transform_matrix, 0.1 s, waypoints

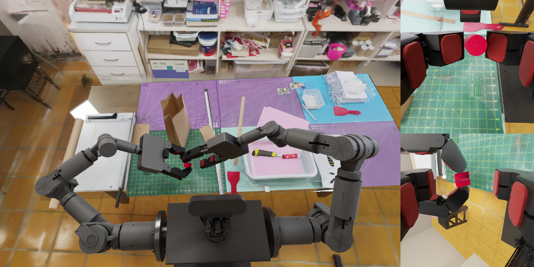R 369 79 247, 1 71 -70, -1 -70 -71, 106. L 373 107 207, 0 -76 -65, -100 2 -2, 3. Camera -90 37 1325, 50 1 -86, -3 -100 -2
right matrix: 1.000 -0.011 0.006 0.369 -0.012 -0.704 0.710 0.079 -0.004 -0.710 -0.704 0.247; gripper: 0.106
left matrix: -0.030 -1.000 -0.002 0.373 -0.650 0.021 -0.759 0.107 0.759 -0.022 -0.651 0.207; gripper: 0.003

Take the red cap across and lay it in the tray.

right matrix: 1.000 -0.004 0.000 0.368 -0.003 -0.703 0.711 0.106 -0.003 -0.711 -0.703 0.219
left matrix: -0.031 -1.000 -0.002 0.374 -0.653 0.022 -0.757 0.109 0.757 -0.022 -0.653 0.205; gripper: 0.000
